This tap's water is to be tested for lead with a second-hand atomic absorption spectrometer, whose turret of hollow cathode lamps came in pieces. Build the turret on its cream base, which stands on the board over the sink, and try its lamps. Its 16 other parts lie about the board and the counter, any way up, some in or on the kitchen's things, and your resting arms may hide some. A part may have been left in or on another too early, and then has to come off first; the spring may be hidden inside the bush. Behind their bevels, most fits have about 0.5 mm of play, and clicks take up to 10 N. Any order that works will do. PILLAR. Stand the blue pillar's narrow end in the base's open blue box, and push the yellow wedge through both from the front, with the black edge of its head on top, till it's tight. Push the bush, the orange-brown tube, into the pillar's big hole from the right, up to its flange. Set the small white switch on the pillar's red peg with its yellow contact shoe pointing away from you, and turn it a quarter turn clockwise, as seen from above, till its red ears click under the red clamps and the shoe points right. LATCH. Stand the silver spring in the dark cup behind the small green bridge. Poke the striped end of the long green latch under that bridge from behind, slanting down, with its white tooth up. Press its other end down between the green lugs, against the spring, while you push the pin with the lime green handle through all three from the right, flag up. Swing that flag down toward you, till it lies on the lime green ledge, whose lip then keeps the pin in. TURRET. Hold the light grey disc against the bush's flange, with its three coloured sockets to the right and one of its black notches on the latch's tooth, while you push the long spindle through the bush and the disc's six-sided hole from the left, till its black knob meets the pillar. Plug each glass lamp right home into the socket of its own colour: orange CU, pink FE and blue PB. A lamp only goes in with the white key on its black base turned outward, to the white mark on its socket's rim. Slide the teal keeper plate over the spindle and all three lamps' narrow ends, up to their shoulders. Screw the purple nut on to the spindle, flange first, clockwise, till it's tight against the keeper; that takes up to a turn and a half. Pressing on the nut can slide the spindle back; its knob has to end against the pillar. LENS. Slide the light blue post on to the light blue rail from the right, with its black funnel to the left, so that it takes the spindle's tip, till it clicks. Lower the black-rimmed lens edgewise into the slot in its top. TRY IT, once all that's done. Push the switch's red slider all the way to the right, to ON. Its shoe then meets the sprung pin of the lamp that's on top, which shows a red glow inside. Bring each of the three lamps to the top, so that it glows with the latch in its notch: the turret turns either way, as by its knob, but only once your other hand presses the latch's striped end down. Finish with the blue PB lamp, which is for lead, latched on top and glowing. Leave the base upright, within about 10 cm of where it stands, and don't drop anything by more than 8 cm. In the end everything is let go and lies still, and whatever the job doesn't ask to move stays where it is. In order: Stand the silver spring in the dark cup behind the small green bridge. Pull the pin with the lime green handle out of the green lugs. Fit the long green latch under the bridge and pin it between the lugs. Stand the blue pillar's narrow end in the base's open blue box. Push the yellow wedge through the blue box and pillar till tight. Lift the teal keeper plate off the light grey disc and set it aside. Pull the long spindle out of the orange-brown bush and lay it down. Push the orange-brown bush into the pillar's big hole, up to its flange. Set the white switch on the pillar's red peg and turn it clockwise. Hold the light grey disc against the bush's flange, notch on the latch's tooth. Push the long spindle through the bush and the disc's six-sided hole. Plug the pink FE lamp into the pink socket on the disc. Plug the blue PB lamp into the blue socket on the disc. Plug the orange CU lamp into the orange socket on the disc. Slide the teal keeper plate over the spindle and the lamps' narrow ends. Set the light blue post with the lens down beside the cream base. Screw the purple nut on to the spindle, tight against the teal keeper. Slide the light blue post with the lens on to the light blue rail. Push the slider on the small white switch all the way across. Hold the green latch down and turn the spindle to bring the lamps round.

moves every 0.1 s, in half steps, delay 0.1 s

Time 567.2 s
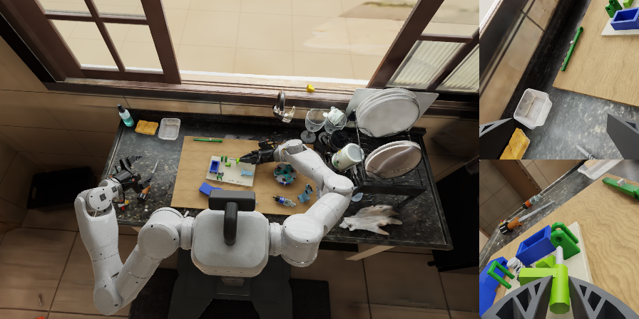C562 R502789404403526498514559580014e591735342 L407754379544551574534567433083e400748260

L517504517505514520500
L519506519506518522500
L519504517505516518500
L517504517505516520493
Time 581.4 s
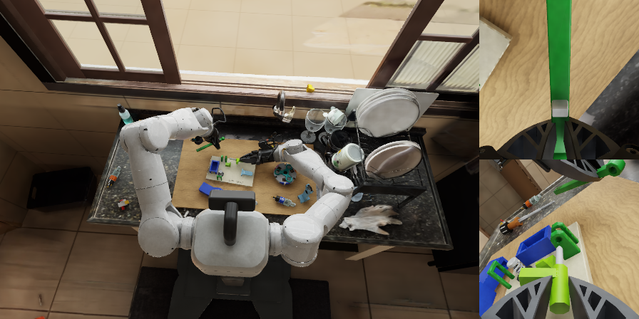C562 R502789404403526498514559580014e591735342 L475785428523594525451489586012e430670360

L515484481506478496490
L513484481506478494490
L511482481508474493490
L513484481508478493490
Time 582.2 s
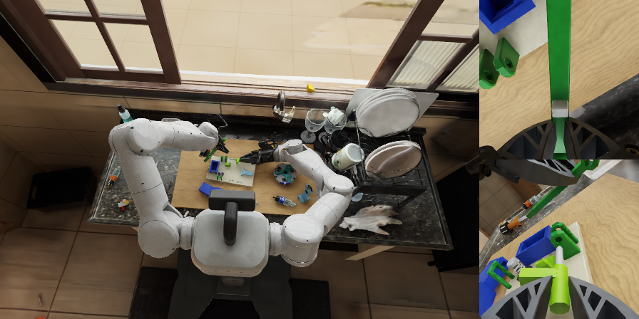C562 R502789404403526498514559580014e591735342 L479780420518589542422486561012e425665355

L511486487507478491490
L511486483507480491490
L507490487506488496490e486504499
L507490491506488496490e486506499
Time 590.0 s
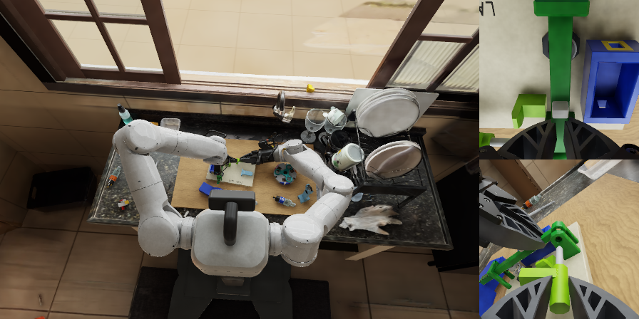C562 R502789404403526498514559580014e591735342 L482790402506595531401501516012e423673359

L502506496
L502504496
L502502496
L502502494
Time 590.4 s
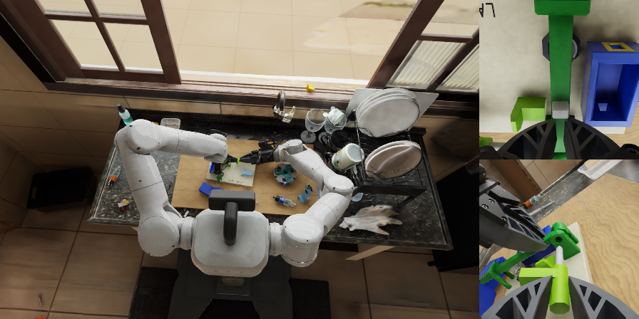C562 R502789404403526498514559580014e591735342 L482791402505596528401501516012e423674360

L502502494
L502502496
L502502496
L502502496
L500502496
L500502496
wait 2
R498498502498500498490 L500502496
R496498502 L500500494
R494496502500498498490 L500500494
R492496501 L500500496
R492496503500498496490
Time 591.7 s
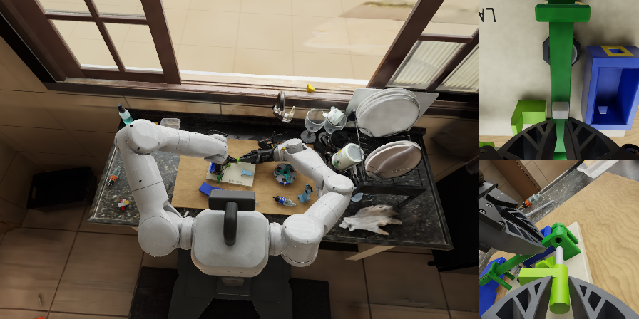C562 R501789404404527497514559579014e591735343 L481791401505596528401501516012e423674360

R494498502
R494498500
hold
hold
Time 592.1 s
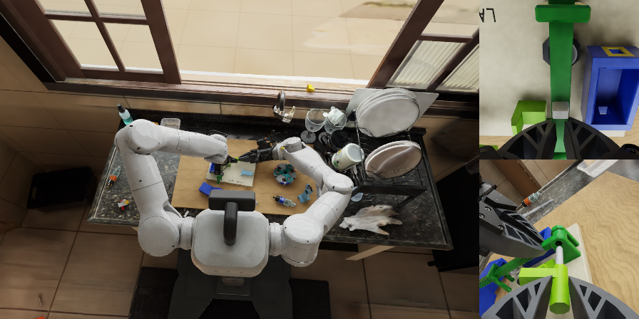C562 R500788405404528496514559579014e590734343 L481791401505596528401501516012e423674360

hold
R496500498
R494500498 L500498498
R492502499
R492502501
R494502498 L500498498
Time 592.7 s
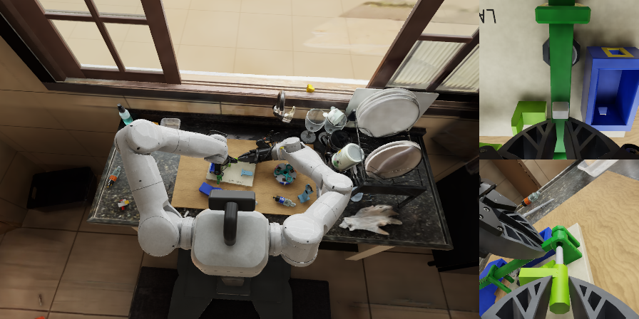C562 R499788404404528496514559579014e590734343 L481791401505596528401501516012e423674360

R494502500
R494500500
R492500501
R494500500
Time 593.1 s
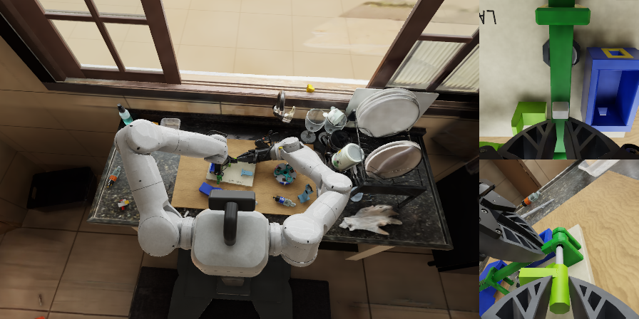C562 R498789405404528496514559579014e589734344 L481791401505596528401501516012e423674360

R494500500
R492500501
R490500501
R492502499
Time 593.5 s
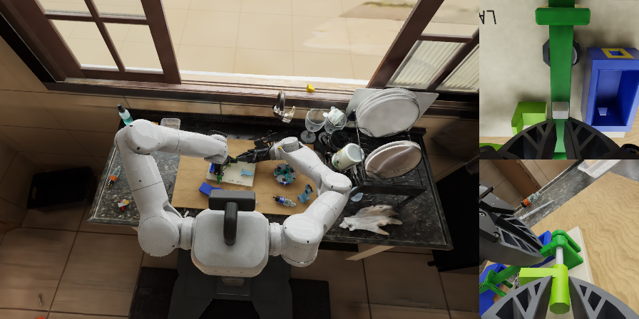C562 R497788405404528496514559579014e589734344 L481791401505596528401501516012e423674360

R496502498
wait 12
R496500500
R492500501
R488500501
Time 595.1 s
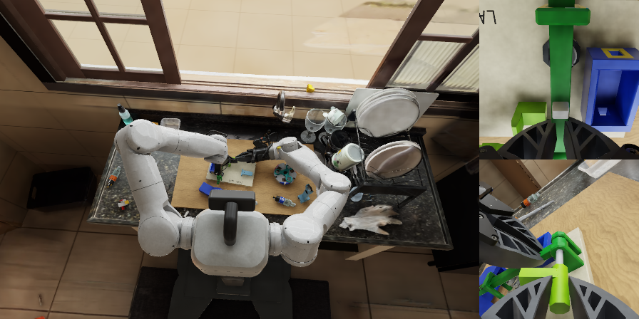C562 R496788405404528496514559579014e588735344 L481791401505596528401501516012e423674360

R484500503
R488500501
R490498501
hold
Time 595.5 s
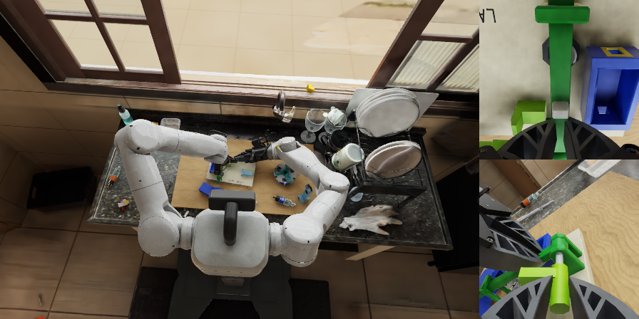C562 R494789405404528496515560579014e588735345 L481791401505596528401501516012e423674360

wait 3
R496496502
R496496502
R494496502
R490496503
R490496505
R490496505
R492496503
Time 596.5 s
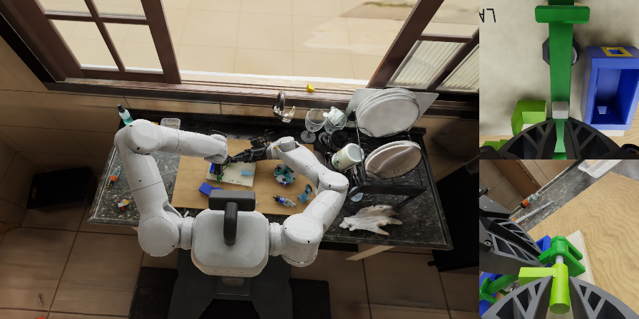C562 R493789405404528496515560579014e587735345 L481791401505596528401501516012e423674360

R496496502
R496496502
R498496502
R498496502
R498496502
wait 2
L502498498500502498514
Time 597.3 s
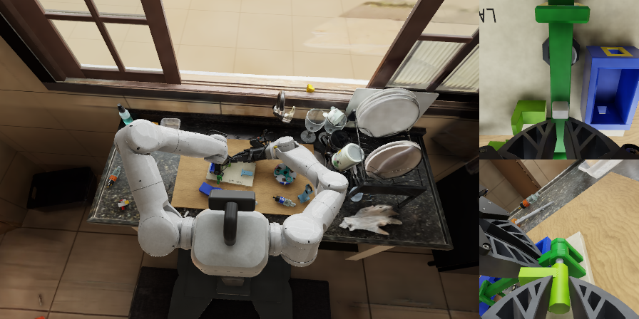C562 R492789405404528496515560579014e587735346 L481791401505596528401501516012e423674360

L502498498500502498509
L500498500500500500506
L495496510
L497496510
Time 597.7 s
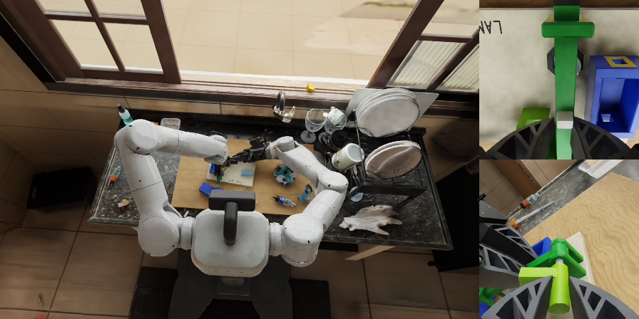C562 R492789405404529496515560579014e587735346 L482791399506596527401501517021e423674360

L498496506
L498486502
L498476496
L499472492
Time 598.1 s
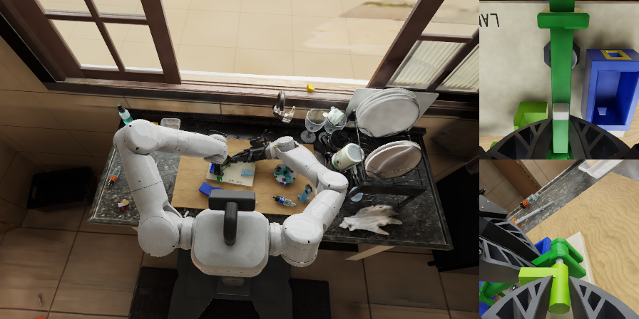C562 R492789405404529496515559579014e587735346 L481789400506596527401501516021e423673359

L500480494
L500482496
L500480494
L500478494
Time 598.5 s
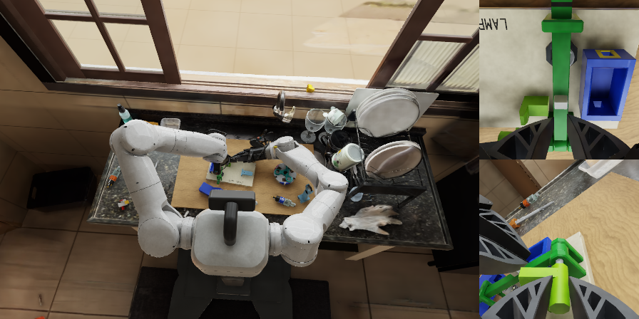C562 R492789405404529496515559579014e587735346 L481785399506596527401501516021e421670357

L500482494
L500484494
L500484496
L500486496
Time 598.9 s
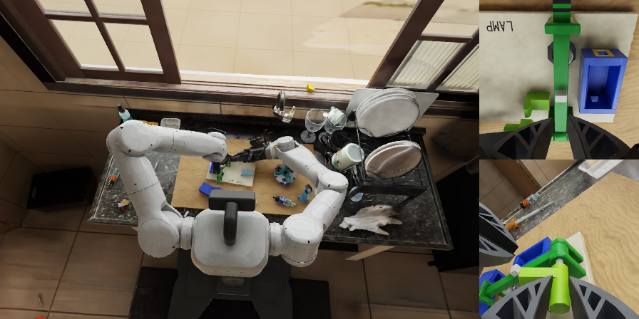C562 R492789405404529496514559579014e587735346 L481782398506596528401501516021e420668356

L500488496
L500490496
L500490496
L500490496
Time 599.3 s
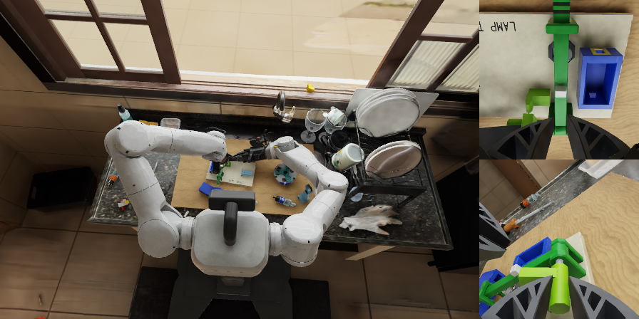C562 R492789406404529496514559579014e587735346 L481780397506596528401501516021e419667355

L500490496
L500492496
L500492496
L500492496
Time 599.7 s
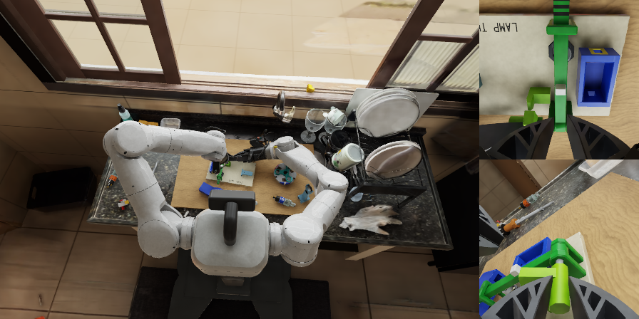C562 R492789406404529496514559579014e587735346 L481778397506596528401501516021e419666354

L500494498
R498500500
R494500500
R492500501
R490500503
R488500503
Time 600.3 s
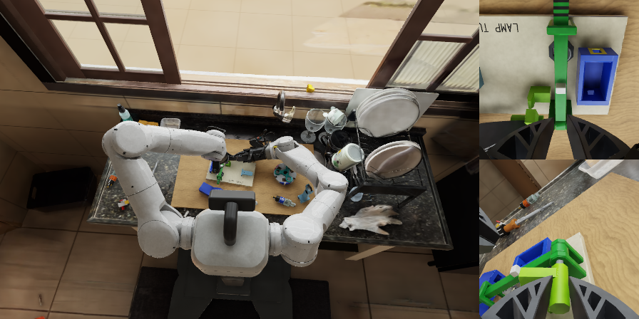C562 R492789406404528496514559579014e586735346 L481777397506596528401501516021e419666353

R488500501
R492500501
R494500500
R496502500
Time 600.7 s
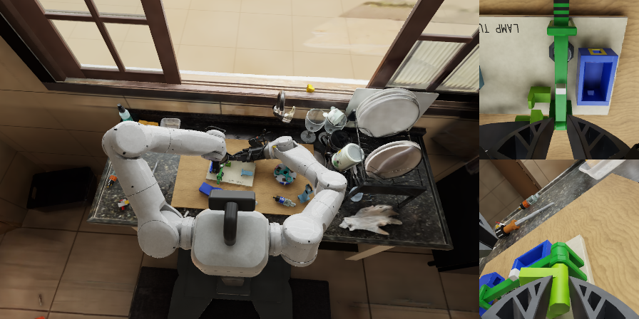C562 R491789406404528496514559579014e586735346 L481777397506596527401501516021e419666353

R496502500
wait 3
R498500500508498499490
R498500498518498497490
R498500498522500496490
R498500498520500497490
R498500498520500497490
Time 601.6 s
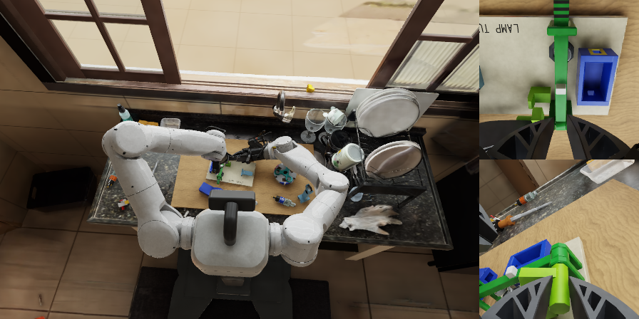C562 R491789406405530499515550586014e587735345 L481777397506596527401501516020e419666353

R498500498520500497490
R498500498520500497490
R498500498520500497490
R498500498520500497490
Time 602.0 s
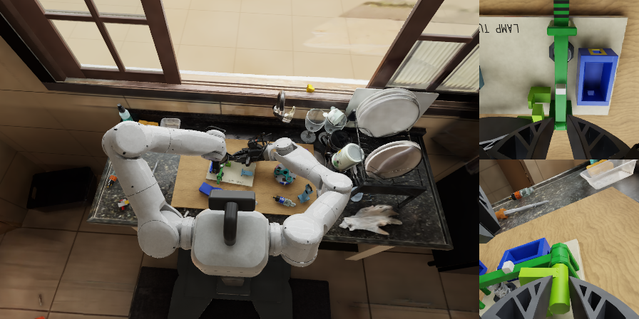C562 R491789406406533504516537592014e590734344 L481777397506596527401501516020e419666353

R498500498522500496490
R498500498522500496490
R498500498520500497490
R498500498520500497490
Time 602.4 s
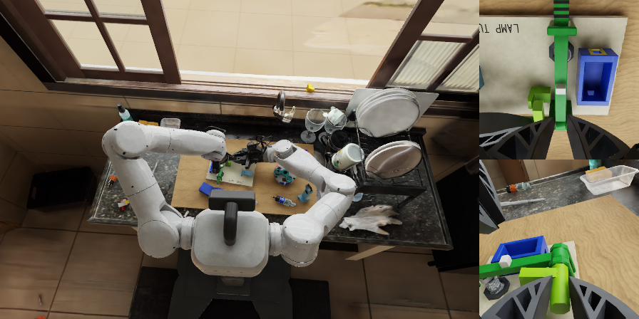C562 R491789406406534509517522596014e592733342 L481777397506596527401501516020e419666353

R498500498520500497490
R498500496520500497490
R498500496520500497490
R498502496520500499490
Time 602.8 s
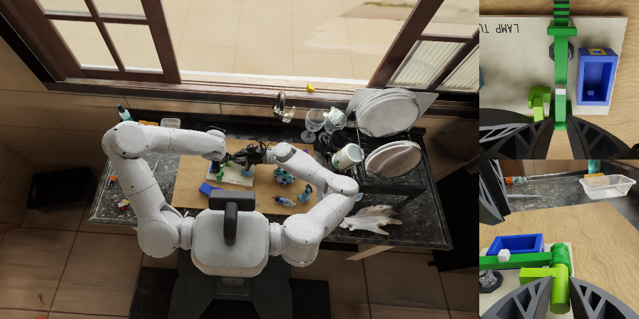C562 R491789406407535514517508598014e594732340 L481777397506596527401501516020e419666353

R498502498520498499490
R498500498520500497490
R498500496520500497490
R498500496520500497490
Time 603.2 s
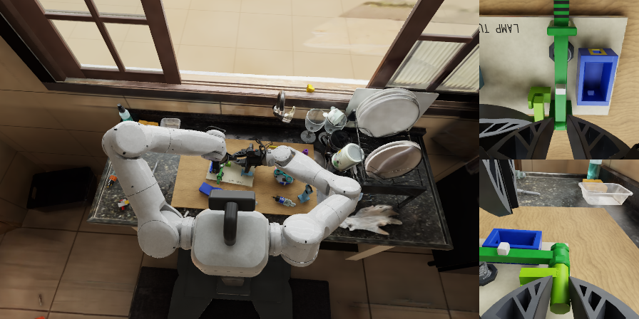C562 R491789406408535518517493598014e596732339 L481777397506596527401501516020e419666353

R498502496520500497490
R498502496520500499490
R498500496520500499490
R498500496512500499490
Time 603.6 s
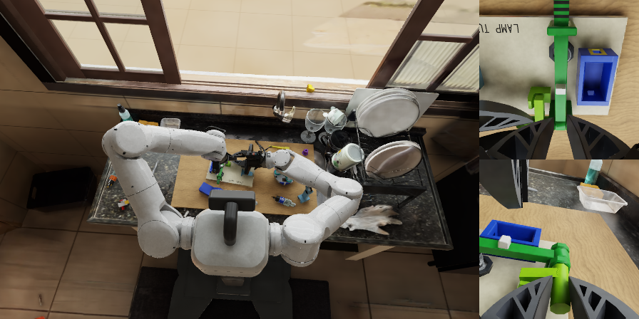C562 R491789406409534523517478596014e597732337 L481777397506596527401501516020e419666353

R498502496
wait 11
R498500498
R500500498
R500500498500498500514
R500500498500498500511
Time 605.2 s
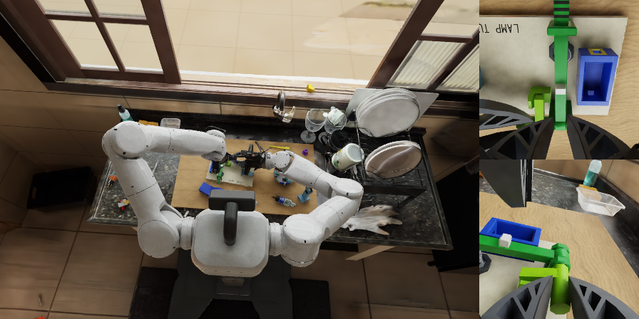C562 R490788406409534525517475595014e597732337 L481777397506596527401501516020e419666353

R500502500500500500508
R504510500
R504510498
R504510498
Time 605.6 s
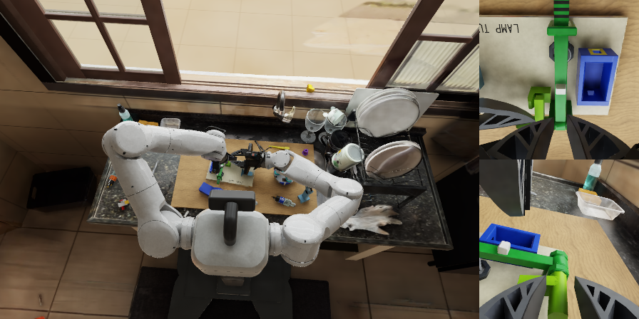C562 R490787406409532524516475595023e597732337 L481777397506596527401501516020e419666353

R518502495
R529496492
R531492492
R516492495
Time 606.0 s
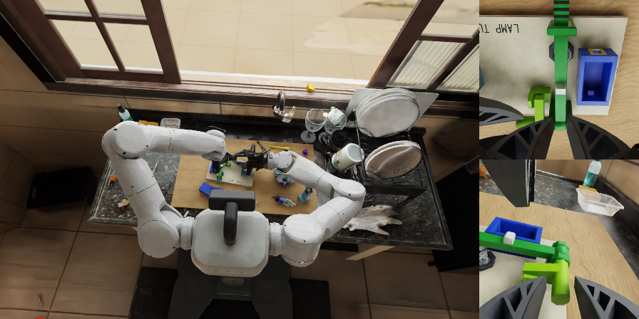C562 R493787405409533524517475595023e599731335 L481777397506596527401501516020e419666353

R512492497
R512492495
R516492497
R514492497
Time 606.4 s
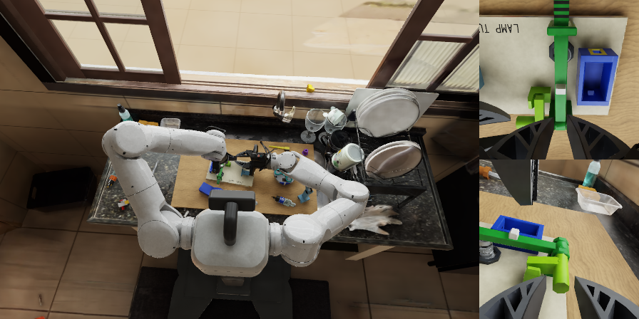C562 R496787404409533524517475595023e601730334 L481777397506596527401501516020e419666353

R514492497
R512490497
R510492497
R506494500
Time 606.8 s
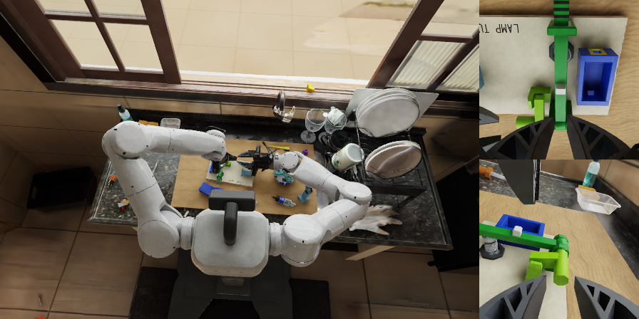C562 R499786404409534524517475596023e602729332 L481777397506596527401501516020e419666353

R502496500
R500496500
R500496500
R500496500
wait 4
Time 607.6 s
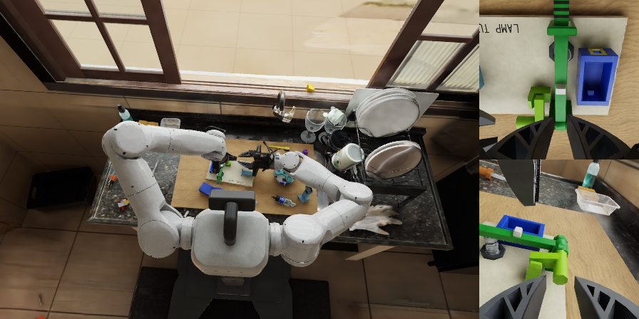C562 R499785404409533524517475595023e603728332 L481777397506596527401501516020e419666353

R498490494
R495480486498502498500
R495474484
R495474484498504498500
R497476486
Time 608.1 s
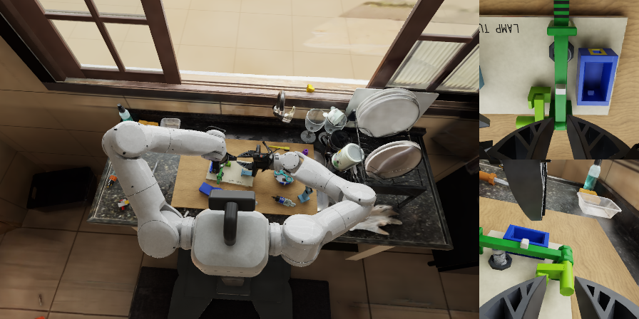C562 R499781401410535525517476596023e605727330 L481777397506596527401501516020e419666353

R495474484498504500500
R497476486496504500500
R497478486
R495482484498504498526
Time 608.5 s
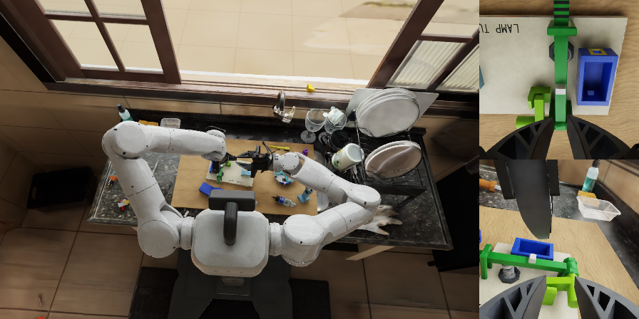C562 R498776398410535526519479596023e607724327 L481777397506596527401501516020e419666353

R494486478496506498526
R492486474496506498515
R494486476496506498500
R492484474496504498500
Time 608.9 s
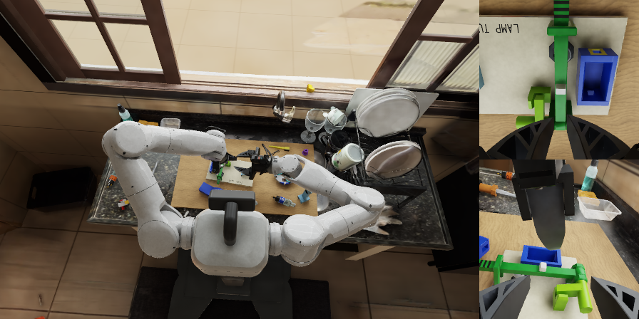C562 R496774393412537528523481596048e609723325 L481777397506596527401501516020e419666353

R492486476496504498500
R492486476496506498500
R494488478496506498500
R494492476496504498522
